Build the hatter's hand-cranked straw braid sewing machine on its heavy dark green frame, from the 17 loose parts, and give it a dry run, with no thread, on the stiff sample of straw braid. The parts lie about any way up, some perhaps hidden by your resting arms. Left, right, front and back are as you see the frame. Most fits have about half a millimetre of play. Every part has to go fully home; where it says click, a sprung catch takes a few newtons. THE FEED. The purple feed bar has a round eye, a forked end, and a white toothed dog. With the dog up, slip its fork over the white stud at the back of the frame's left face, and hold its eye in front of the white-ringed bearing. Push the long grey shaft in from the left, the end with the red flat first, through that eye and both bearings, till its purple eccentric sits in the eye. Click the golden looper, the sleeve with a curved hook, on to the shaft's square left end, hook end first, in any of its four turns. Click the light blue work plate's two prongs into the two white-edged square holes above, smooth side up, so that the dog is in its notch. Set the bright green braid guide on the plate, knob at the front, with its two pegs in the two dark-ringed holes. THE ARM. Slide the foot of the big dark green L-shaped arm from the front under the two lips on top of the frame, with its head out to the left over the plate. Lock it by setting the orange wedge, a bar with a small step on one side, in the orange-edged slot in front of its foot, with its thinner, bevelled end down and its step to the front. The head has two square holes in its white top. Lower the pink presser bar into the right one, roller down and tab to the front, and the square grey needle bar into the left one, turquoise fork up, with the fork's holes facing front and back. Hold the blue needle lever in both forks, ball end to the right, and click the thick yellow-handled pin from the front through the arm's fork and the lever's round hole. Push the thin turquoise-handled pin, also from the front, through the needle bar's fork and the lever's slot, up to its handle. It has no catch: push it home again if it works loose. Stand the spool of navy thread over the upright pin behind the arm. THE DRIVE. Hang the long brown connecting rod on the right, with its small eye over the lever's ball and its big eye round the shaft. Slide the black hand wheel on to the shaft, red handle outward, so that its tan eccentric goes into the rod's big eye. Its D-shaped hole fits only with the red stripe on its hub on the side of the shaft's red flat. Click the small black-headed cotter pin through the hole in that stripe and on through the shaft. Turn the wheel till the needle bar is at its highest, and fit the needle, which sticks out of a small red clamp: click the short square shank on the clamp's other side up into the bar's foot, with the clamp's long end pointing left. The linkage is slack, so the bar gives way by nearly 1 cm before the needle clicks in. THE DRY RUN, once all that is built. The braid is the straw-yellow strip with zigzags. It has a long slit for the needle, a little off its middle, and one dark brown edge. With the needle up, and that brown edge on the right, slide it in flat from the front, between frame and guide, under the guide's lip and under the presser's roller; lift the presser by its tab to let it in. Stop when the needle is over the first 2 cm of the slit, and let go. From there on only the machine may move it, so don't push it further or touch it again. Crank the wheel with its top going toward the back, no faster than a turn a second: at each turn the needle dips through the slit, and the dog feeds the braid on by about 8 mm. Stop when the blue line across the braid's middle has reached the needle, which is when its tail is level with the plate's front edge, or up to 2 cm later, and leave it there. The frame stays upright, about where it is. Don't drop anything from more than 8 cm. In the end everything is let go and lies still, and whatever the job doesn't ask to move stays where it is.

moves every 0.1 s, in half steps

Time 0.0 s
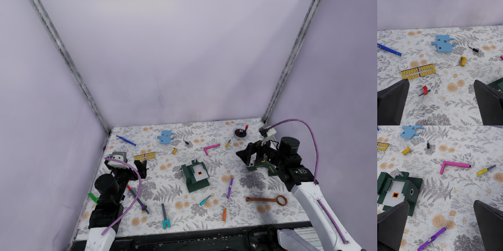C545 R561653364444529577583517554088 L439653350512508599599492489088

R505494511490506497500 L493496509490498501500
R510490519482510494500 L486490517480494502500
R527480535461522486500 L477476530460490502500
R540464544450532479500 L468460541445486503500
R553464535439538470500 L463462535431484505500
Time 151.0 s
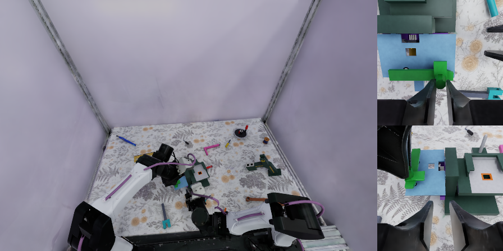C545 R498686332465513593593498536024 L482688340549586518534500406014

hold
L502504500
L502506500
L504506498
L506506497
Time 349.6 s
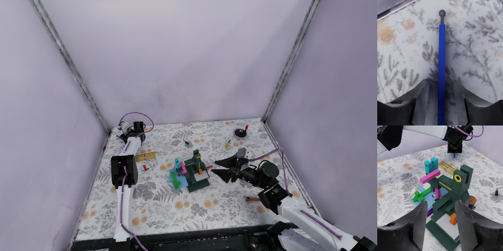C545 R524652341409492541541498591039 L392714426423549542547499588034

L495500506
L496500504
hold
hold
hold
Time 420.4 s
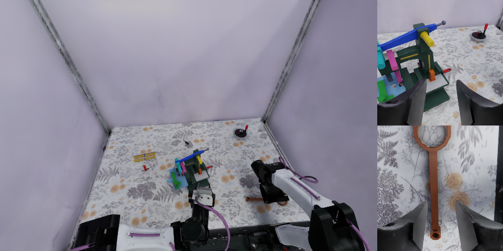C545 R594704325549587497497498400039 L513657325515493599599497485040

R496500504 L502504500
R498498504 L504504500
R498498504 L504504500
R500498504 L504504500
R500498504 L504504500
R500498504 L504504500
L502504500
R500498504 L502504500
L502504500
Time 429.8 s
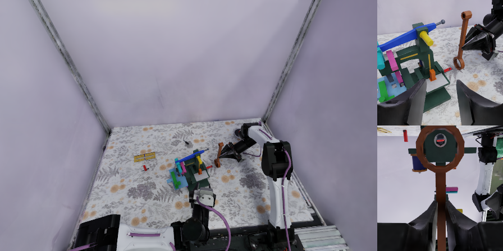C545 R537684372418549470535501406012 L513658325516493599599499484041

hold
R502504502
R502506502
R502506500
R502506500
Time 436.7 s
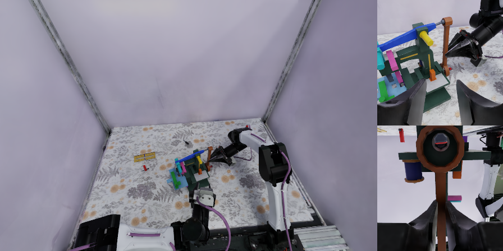C545 R524686367418549470534500406012 L513658325516493599599499484041

hold
hold
hold
hold
hold
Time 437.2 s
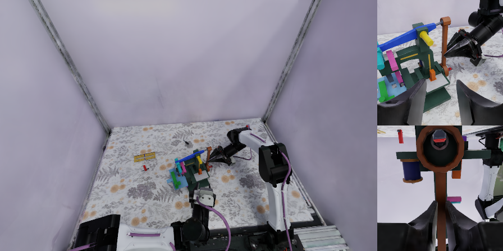C545 R523685367419550470535500406012 L513658325516493599599499484041

R506500505
R508500505
R508500505
R500500502504500500490
R494502499
R494502499
R496500502
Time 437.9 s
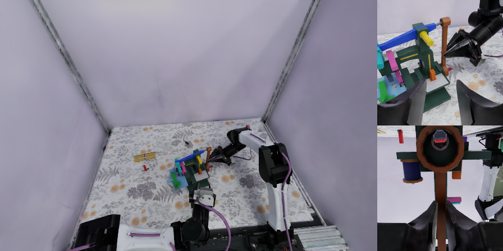C545 R522685367419550471535501406012 L513658325516493599599499484041

hold
hold
hold
R496500500502500496490
R494500499
R494500497
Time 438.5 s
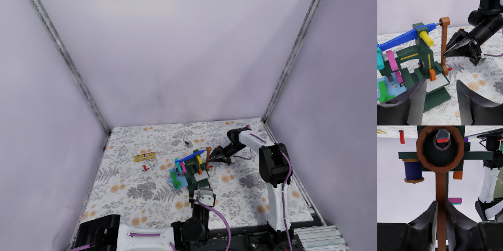C545 R522685367419551471534502406012 L513658325516493599599499484041

R494500497
R496502498
hold
hold
R498502498498498500535 L515488507499512490500
R498502498498498500535 L529474513500524478500
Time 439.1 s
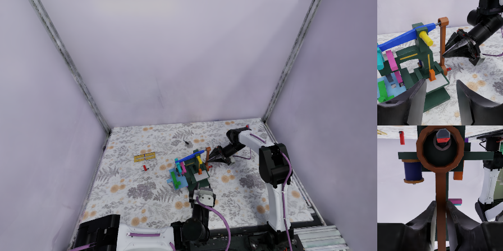C545 R522685367420552471535502406029 L513657325517493598598497483041

R500500498498498500531 L578452487497560466500
L622436461494592459500
R512492505 L653434412486618458460
R523486510 L665434375480632462460
R542474518500502500507 L646442341479632472472
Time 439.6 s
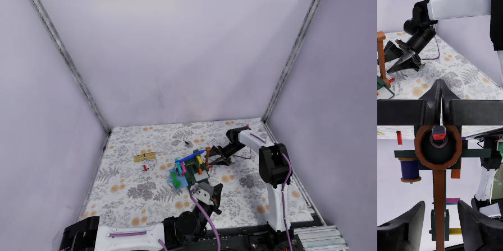C545 R522684366420553470536502407046 L531645317560487579574474438000

R560470526500502500507 L626446319480628480500
R587510538528488483505 L587416325496614484500
R602550546555472467500 L556382335512602483500
R597604557584456446500 L515340381538578478500
R590638567599448431500 L486312418559560473500
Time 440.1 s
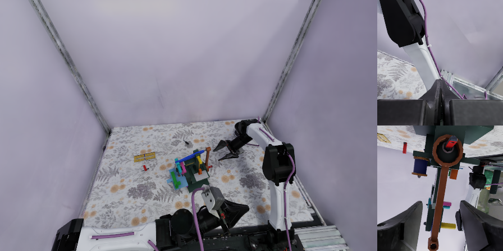C545 R536685373431570480546521414052 L543627292592476531524471407000

R589644601610448418500 L464312478577534475500
R594638635621450413500 L453322526589510476500
R595604666626458405500 L449350571592488485500
R597570688630464402500 L449372592591476491500
R603512709634476396500 L451402616581466498500
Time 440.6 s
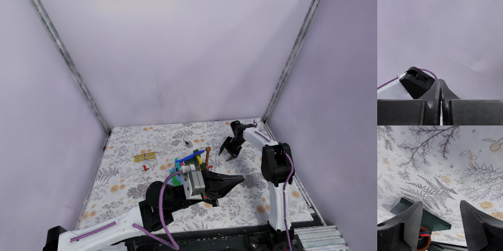C545 R550710391475595517581531450052 L533595303587453515524514404000

R608464719639488395500 L455428634566460502500
R619416708637506392500 L469480652539458508500
R624382693637522392500 L478514665517456510500
R628364657626540403500 L474536668499456508500
R631352625619554413500 L466538670491456505500
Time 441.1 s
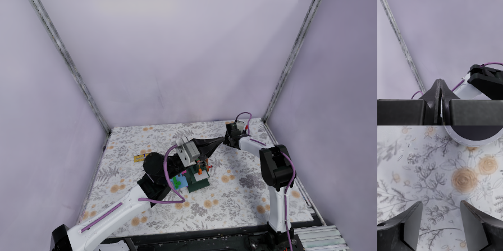C545 R567707417524564573594504465052 L525595334584455532548531418000

R619384606594550439500 L448540668488458501500
R608422595572542461500 L436542667484458498500
R581466578548530478500 L429560658478462494500
R565506560527520487500 L427574650473468491500
R550502543519516492500 L425590635467474489500
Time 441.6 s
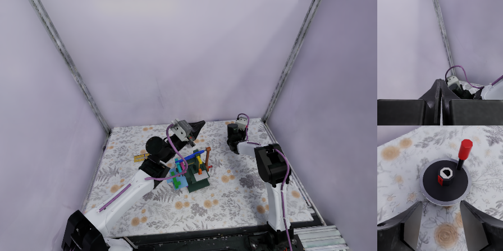C545 R579702429546534582588497452052 L512607364573462557567523429000

R533480533518512496500 L419606629463478486500
R523466528520510498500 L415628616457482486500
R520468526518508498500 L413642608455486486500
R520474522516508498500 L418658585453496485500
R520476520514508497500 L423664565453504483500
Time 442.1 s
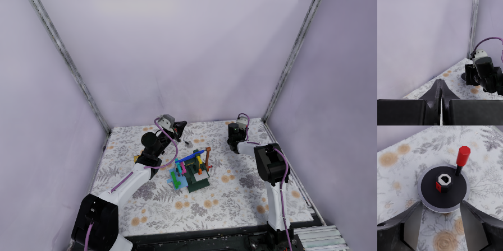C545 R581700431547530583587497451052 L493631386562476575577501436000

R518480518514508499500 L430672538452514481500
R517490512510506499500 L434672520450518481500
R509500507506504501500 L432670498448522477500
R502502502 L429664481446522475500
L430662459445524471500
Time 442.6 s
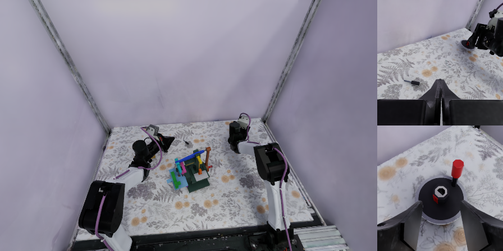C545 R583698433551526582585500448052 L476664389564496577573471438000

R496500500 L433658443441526468500
L450648411441538466500
L467638384441548464500
L487612366447556465500
L497590359453560465500
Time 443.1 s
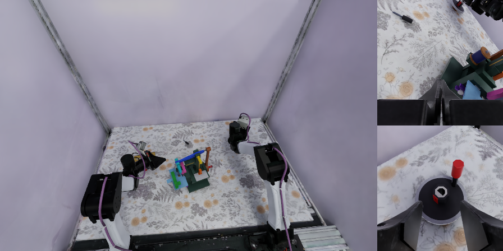C545 R583698433551525582585500448052 L464692374576509564554436445000

L503564362459558466500
L501552363463554468500
L501544382463546470500
L502538398464540473500
L504532420466532477500
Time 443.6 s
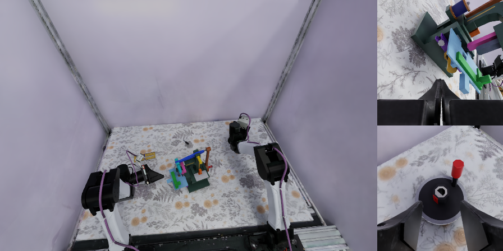C545 R583698433551525582585500448052 L464701355591506542528417452000

L503530430468526479500
L509520451475518486500
L513514467483514490500
L520510480489510493500
L525508488492508495500
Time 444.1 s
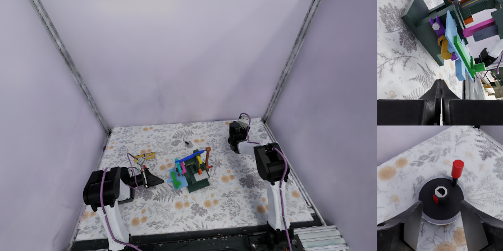C545 R583698433551525582585500448052 L464703350594504535519411458000

L531510491492506495500
L533508495494506497500
L522508498494502497500
L512510499
L506512499494498497500
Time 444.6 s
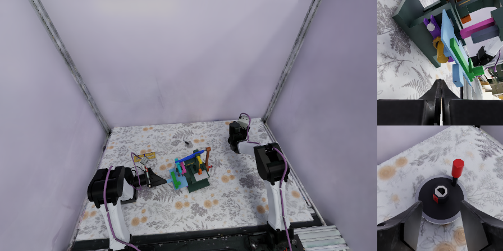C545 R583699433550526582585500448052 L468703350595503532517411458000

L504512498494500499500
L504512496
L504512496
L504510496
L504510496
